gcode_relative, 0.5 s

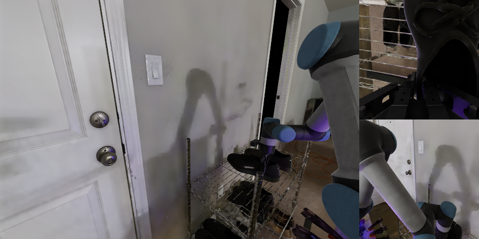R 447 -235 -43, -3 15 -99, 16 -97 -15, 8. Camera 154 553 466, 79 -55 -26, -58 -81 -4

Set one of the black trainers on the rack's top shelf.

G91 G1 X20.1 Y21.8 Z-0.4 A0.1 B0.0 C20.6 S0.1
